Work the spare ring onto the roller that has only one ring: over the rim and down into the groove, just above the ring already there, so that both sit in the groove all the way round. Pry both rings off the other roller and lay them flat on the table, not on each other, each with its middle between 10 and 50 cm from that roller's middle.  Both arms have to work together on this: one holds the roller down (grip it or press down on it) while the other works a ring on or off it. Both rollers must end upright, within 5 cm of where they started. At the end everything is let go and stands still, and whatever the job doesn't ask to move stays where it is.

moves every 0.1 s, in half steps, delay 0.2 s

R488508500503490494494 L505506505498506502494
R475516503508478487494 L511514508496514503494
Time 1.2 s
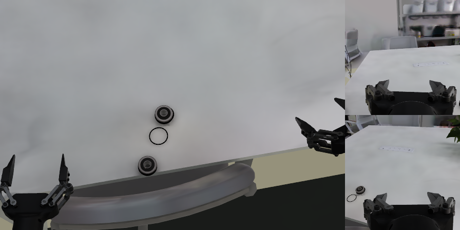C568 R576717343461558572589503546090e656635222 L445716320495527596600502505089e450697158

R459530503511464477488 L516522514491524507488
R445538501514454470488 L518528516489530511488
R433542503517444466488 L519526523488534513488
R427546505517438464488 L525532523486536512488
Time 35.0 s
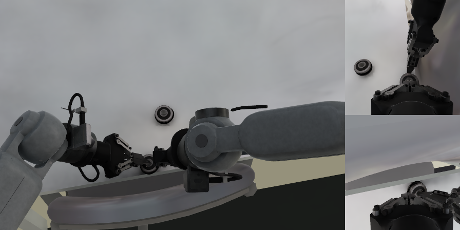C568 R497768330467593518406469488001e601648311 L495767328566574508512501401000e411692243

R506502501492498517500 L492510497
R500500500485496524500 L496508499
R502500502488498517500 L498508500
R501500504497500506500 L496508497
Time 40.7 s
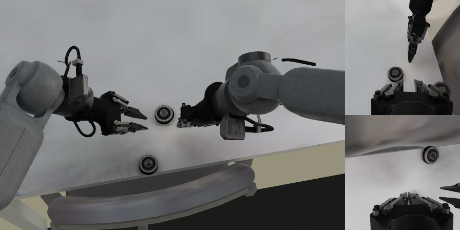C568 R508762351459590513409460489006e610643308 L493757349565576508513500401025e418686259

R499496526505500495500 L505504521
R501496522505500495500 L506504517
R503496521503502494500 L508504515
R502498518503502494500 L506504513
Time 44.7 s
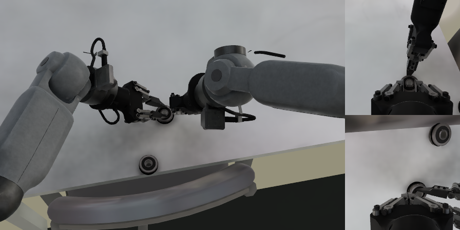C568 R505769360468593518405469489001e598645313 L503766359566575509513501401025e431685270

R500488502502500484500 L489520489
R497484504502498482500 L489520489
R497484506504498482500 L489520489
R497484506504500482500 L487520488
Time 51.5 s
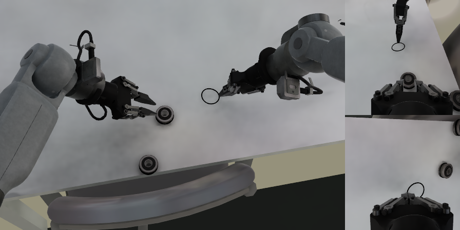C568 R532766371450586508414451491001e610640308 L497758357565576508513500401025e424683269

R504512501
R506514499501500496500e487492508
R506514499501500496514e485490508
R500508500502500498508
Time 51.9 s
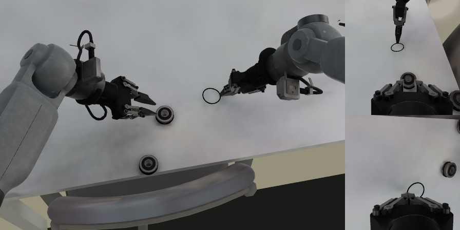C568 R533768372451587509413452490001e609640309 L497758357565576508513500401025e424683269

R499502504502500500505
hold
hold
hold
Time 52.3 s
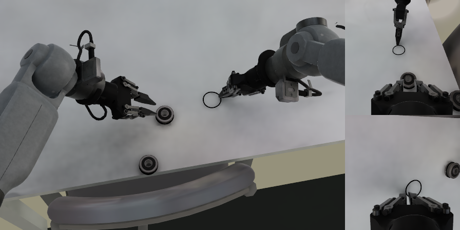C568 R533769372452587510412453490008e608640310 L497758357565576508513500401025e424683269

R506482499495498509500 L500500500500500500525
R512462500489496519500 L500500500500500500525
R494468499497500508500 L500500500500500500517
R463480487505504495500e493464507
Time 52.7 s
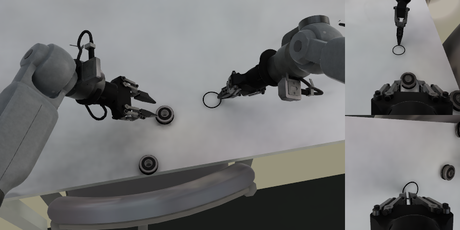C568 R532766370447585505415448490008e608639310 L497758357565576508513500401040e424683269

R430478467503500494500e482460512
R436486467503498490500
R437488472505500493500
R439490470505500495500
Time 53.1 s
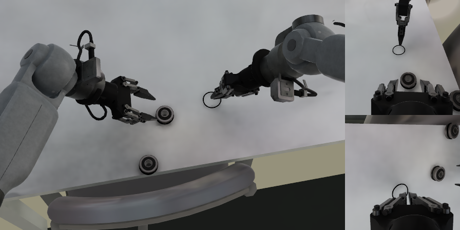C568 R526763368450586508413451491008e607634310 L497758357565576508513500401050e424683269

R456490478
R464492483502500498500
R469494490503502496500
R466492485e479488509
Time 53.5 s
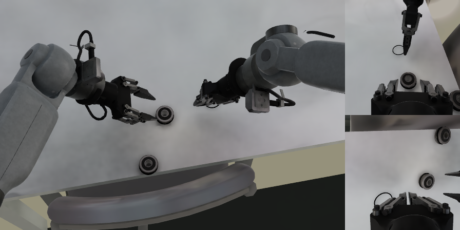C568 R517762363454588511411455490008e604632312 L497758357565576508513500401050e424683269

R471494490502498498500
R481496491
R481496489
R485498494500502498500
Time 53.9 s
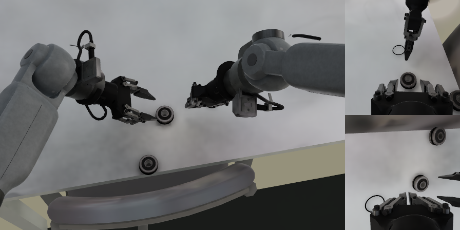C568 R512762361456589512410457490008e601631313 L497758357565576508513500401050e424683269

R486502498
R484504498
R490508499
R496504499
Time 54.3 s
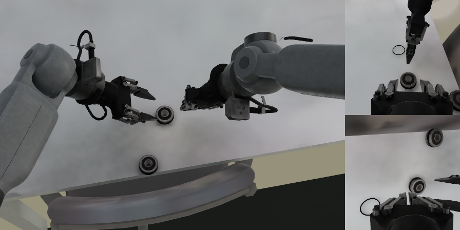C568 R509762360457589513410458490008e599631314 L497758357565576508513500401050e424683269

hold
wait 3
L504518501
R498500502 L510536501
L510544499
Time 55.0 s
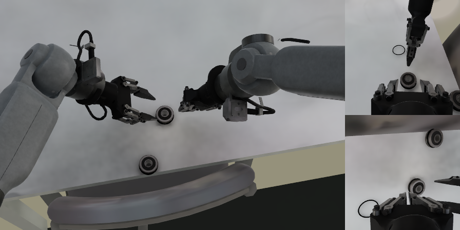C568 R509763360457589512410458490008e598631314 L498759357565576508513500401050e425683269

R498502500 L508544497
R498504498 L510538501
R496504497 L514534500
R496504497 L512528500
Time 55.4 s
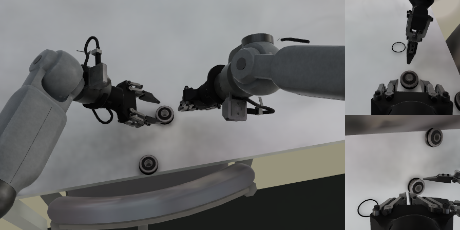C568 R508763360457589513410458490008e598631314 L500766358565576508513500401050e429684270

R496504499 L508522499
R498504500 L502514498500498502494
R498504500 L500508498500500502494
R498506498 L499500496500500500493
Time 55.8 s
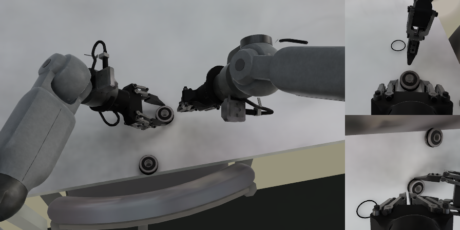C568 R508763360457589513410458490008e598632314 L503770358565576508513500401049e433685271

R496506497 L498494498
R496506497 L500492500
R496506499 L500492500
R496508499 L498496500500500500494
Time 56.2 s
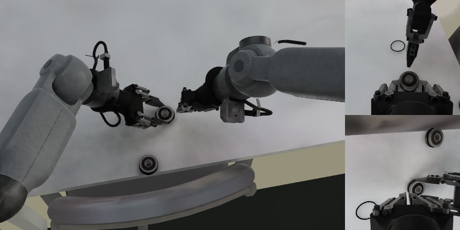C568 R507764360457589513410458490008e597632315 L503769358565576508513500401042e432685271

R496510499 L496500499500500500494
R492510497 L496502501500500500493
R488510496 L498500502500500500494e493490505
R490512497 L498500502500500500494e491490505
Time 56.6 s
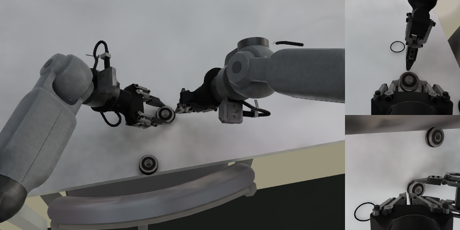C568 R507766360457589513410458490008e596633315 L503769358565576508513500401041e432685271

R492514497 L496500501500500502504
R494512497
R496512497
R498508498500498500495
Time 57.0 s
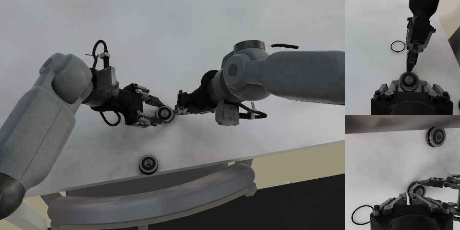C568 R505768360457589513410458490007e595635315 L503769358565576508513500401041e432684272

R498504498500498500495
R501504496
R502504498
R502504498
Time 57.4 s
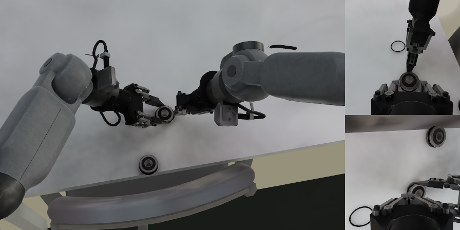C568 R505769360456589513410457490001e594636315 L503769358565576508513499401041e431684272

R502504498
R502502498 L500500500500500500514
L500500500500500500506
hold
hold
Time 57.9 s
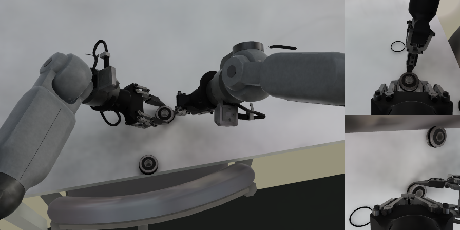C568 R505769360456589513410457490001e594636315 L503769358565576508513499401047e431684272

hold
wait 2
L498490500
L496480499
L498474500
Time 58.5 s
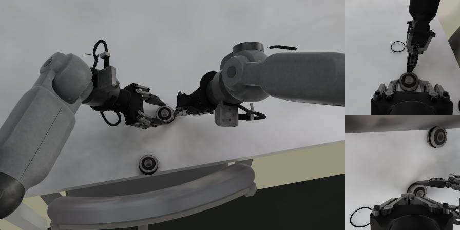C568 R505769360457589512410458490001e594636315 L503769358564576508513499401047e431684272

L500476500
L506486501502500498494
L510492501502500498494
L510504501500500500488
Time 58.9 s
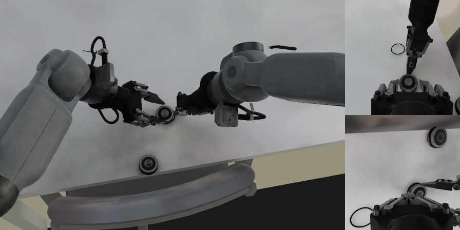C568 R505769360457589512410458490001e594636315 L503765358564576508513500401046e429683271

L508514501498500500488
L506514499500500500488
L502508498500500500491
R500496500503502496500 L497514492500500500495
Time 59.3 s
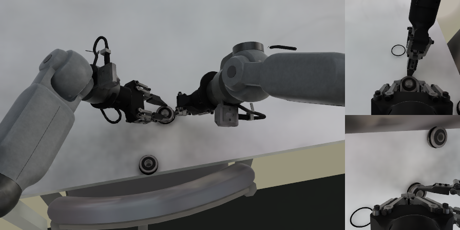C568 R505769360457589512410458490001e594636315 L504766358564576509513500401032e430683271

R500494500503502494500 L491518489
R498494500503500496500 L488520486
R498492502506502489500 L487520488
R500490500509502479500 L489520489
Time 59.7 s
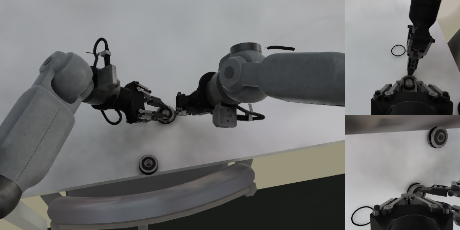C568 R505768360459590514409460490001e593635316 L504766358565575509513501401026e430684271

R496486497507500475500 L489520489
R494484499505498474500 L489520489e494496501
R492484501503498476500 L487520488e494494501
R486484500503498478500 L485520490
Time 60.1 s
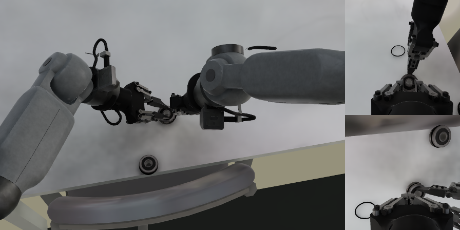C568 R506767360474595519404475490001e588631317 L505766358566575509513501401026e430684271

R486488502504498488500 L485522492
R486492502 L485522490
R488494502 L487522490
R488494502 L487522490
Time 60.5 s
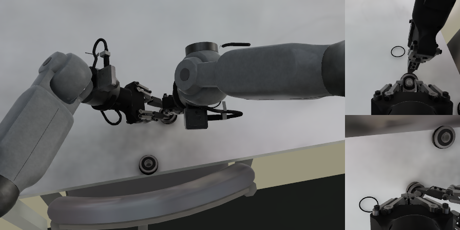C568 R507766359486597520401489489001e580628319 L505766358566575509513501401025e429683271

R488494500 L487522490
R488494500 L487522488
R490494501 L487522488
R492496501 L487524488
R492496501 L489524489
R494496499 L489524489
R494498499 L489522489
R494498499 L491524489
R496498499 L492524487
L492524487
L492524487
L492524487
L492524487
L492524487
L492524487
L492524487
L492524487
L492524487
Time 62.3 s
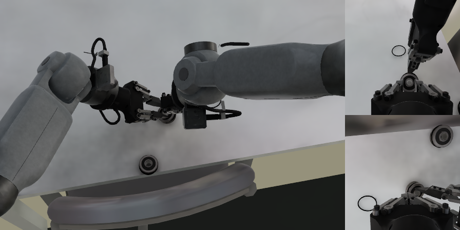C568 R506765360486597521401488489001e580628319 L504766359566575510513502401026e429683271

R498498500500500498500 L492526487
R502498500501500496500 L492526485
R500496500501500496500 L490528485
R502494500499500494500 L490530485
R500494500499500492500 L490530485
R500494500501500490500 L490530485
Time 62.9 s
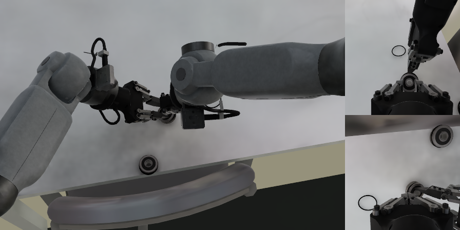C568 R506765360488597521401490489001e579628319 L504765359566575510513502401025e429683271

R498496500501500492500 L490530485496498503500
R498496500501500494500 L490530485496498503500
R498496500e500508500 L490532485496498503500
Re506508501 L490532485496500503500
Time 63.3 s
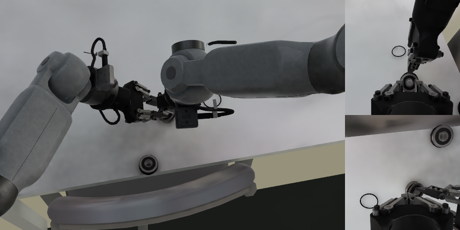C568 R506764360493598521401495489001e575627319 L504765359566574510513502401025e429683271

L490532483495500505500
L490532483495498505500
L490532483495498505500
L490532483495500505500
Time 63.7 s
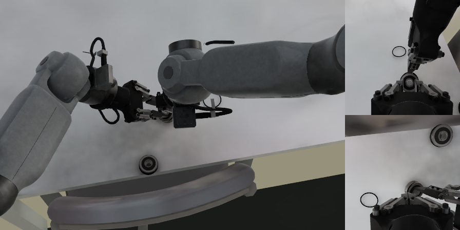C568 R505764360494597521401496489001e576628319 L504765359567574510513502401025e429683271

L490532483495500505500
L490532483495500505500
L490532483495500505500
L490532483495500505500
L490532483495500505500
L490532483497500506500
L490532483497498506500
R502502498 L494532483495498505500
R506502499499500504500 L496530483496500503500
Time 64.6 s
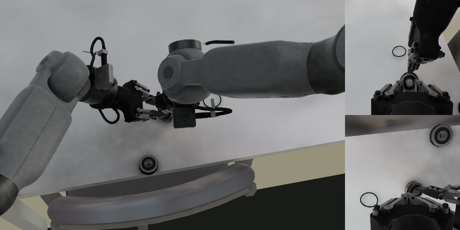C568 R505764360494597521401496489001e576628319 L504765359566574510513502401025e429682272

R510504497499500508500 L498530484496500503500
R512506498499500508500 L500530484495500505500
R514508498497500506500 L502528484495500505500
R514508498 L504526484496500503500
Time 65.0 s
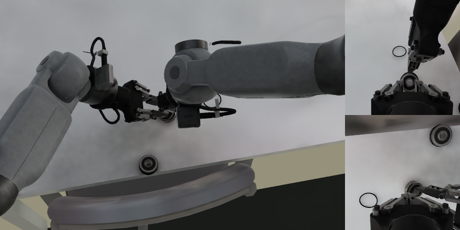C568 R505764360490597521401492489001e578628319 L504765359566574510513502401025e429683272

R514510498 L502526484
R514510498 L500526484
R520510499 L498522486
R528514500 L496522485
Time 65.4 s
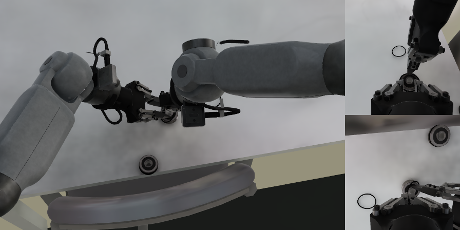C568 R504764360486597520401488488001e581628318 L505766359566575509513501401025e430683272

R528514500 L496522485
R528514500 L496522485
R528514500 L496522485
R522512499 L496522485
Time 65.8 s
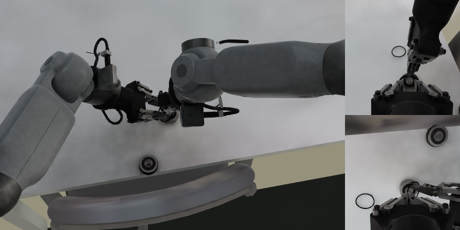C568 R504763360486597520401488488001e581628318 L505766359566575509513501401025e430683272

R514508500 L496522485
R512506500 L496522485
R510506499 L496522485
R510506499 L496522485
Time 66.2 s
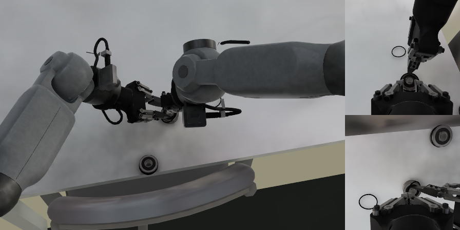C568 R506764360487597520401489488001e581629318 L505766359566575509513501401025e430683272

R508504501 L494522485
R506502501 L494522487
L494522487
L492522487
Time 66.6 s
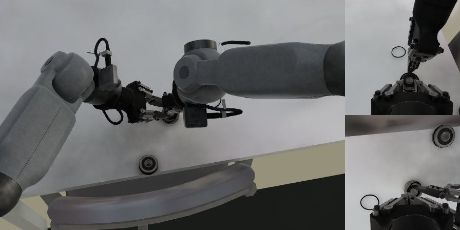C568 R507765360488597520401490489001e581629318 L505766359566575509513501401025e430683272

L492522487
L492522487
R498496500499500508500 L497510494
R496494499498500514500 L502498500
R496494499498500518500 L498492500
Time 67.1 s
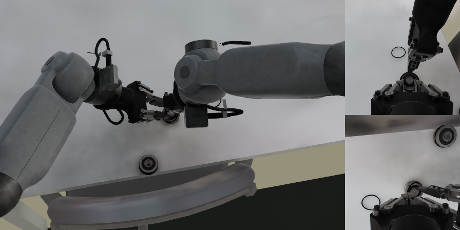C568 R508765360487597520401489489001e582629318 L506766359566575509513501401025e430683272

R492494499499500520500 L496488501
R492494499497500520500 L494480501
R492494497497500522500 L494476499
R490490501497500522500 L492472499
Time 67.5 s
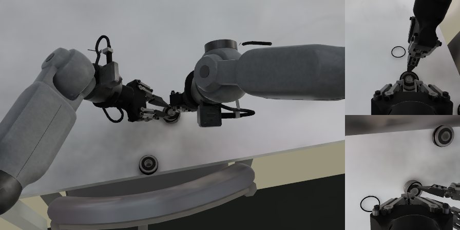C568 R508765360476595519403478489001e589630317 L505765359565576508513500401025e430682273

R492490499496502518500 L492472499
R490490503498502514500 L494480501
R489486505498500512500 L494488499
R490486503497498510500 L492490497
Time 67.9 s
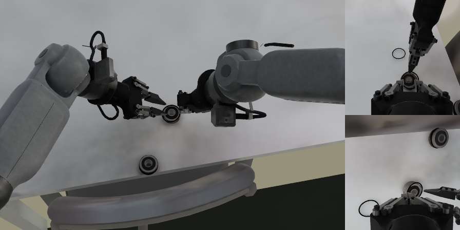C568 R508764360465592517406466490001e596631315 L503760358565576508513500401025e426681272

R489484505497498510500 L488490496
R489486505497498510500 L490492497
R493484505497500510500 L496496497
R497482506497500510500
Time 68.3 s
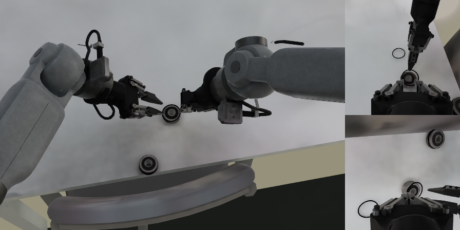C568 R508763359460591513409461490001e598632314 L501759358565576508513500401025e425680271

R495484507499498508500
R491486509
R487488504
R486490502
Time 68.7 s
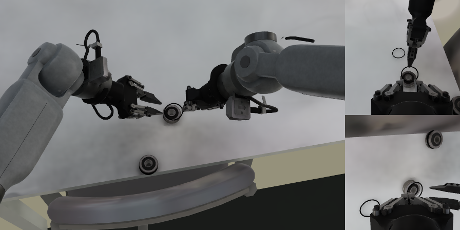C568 R510762360456589511410457490001e600632313 L501758358565576508513500401025e424680271

R486490502
R486490502
R490492503
R492494501
R494496499
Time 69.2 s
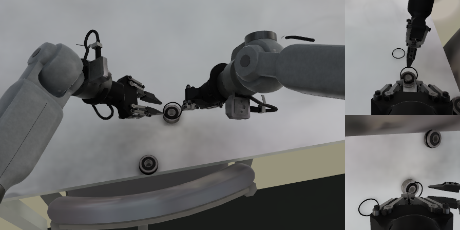C568 R509761360456589511411457490001e601632313 L501758358565576508513500401025e424680271

hold
hold
hold
hold
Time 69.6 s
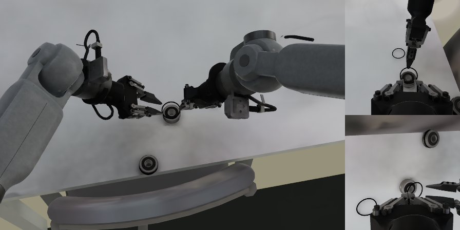C568 R508761360455589511411456489001e601632313 L501758358565576508513500401025e424680270

R529500492497500504500 L496496499
R559500483495500507500 L492492499
R585506483493500507500 L490490501
R560506490495500505500 L496492501
R557504493 L494490503
R566504486497500504500 L492488503
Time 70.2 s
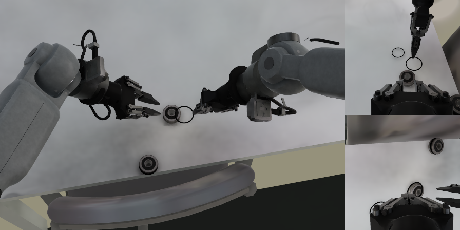C568 R517760357450586508413451489001e609631310 L499757357565576508513499401025e423680270

R564506488 L490488503
R563508494 L490486501
R555506495498500502500 L490486501
R545506498 L492488503
